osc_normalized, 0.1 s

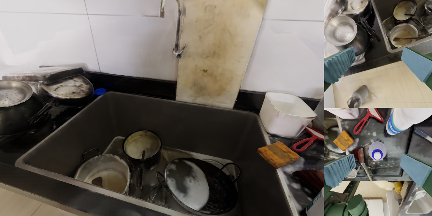R 392 -577 594, -1 0 -100, -26 -97 1, 86. L 419 466 553, 55 0 -83, -52 -78 -34, 86. Base. Camera 136 -2 760, 83 0 -56, 0 -100 1

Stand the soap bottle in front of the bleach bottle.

[0.003, 0.001, -0.026, 0.000, 0.000, 0.000, -1.00, 0.000, 0.000, 0.000, 0.000, 0.000, 0.000, -1.00, 0.000, 0.000, 0.000]
